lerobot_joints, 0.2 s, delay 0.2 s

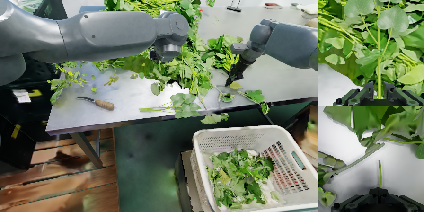R joints -142 -59 79 35 39 0 -68, 672 -394 12, 12 4 -99, 99 -9 11, 1. L joints 140 76 -109 -78 -145 16 -66, 685 -28 137, 63 -1 -78, -1 -100 0, 17. Camera 105 41 556, 62 -10 -78, -7 -100 7
{"right_j1.pos": -141.5, "right_j2.pos": -58.5, "right_j3.pos": 79.3, "right_j4.pos": 35.3, "right_j5.pos": 38.9, "right_j6.pos": -0.3, "right_j7.pos": -68.3, "right_grip.pos": 1, "left_j1.pos": 140.0, "left_j2.pos": 76.4, "left_j3.pos": -109.0, "left_j4.pos": -77.7, "left_j5.pos": -144.9, "left_j6.pos": 15.8, "left_j7.pos": -66.4, "left_grip.pos": 17}

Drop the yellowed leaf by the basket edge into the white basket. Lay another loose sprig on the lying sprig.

{"right_j1.pos": -141.7, "right_j2.pos": -58.5, "right_j3.pos": 79.3, "right_j4.pos": 35.2, "right_j5.pos": 38.9, "right_j6.pos": -0.2, "right_j7.pos": -68.2, "right_grip.pos": 1, "left_j1.pos": 140.3, "left_j2.pos": 76.7, "left_j3.pos": -108.8, "left_j4.pos": -76.9, "left_j5.pos": -144.6, "left_j6.pos": 16.0, "left_j7.pos": -65.8, "left_grip.pos": 2}
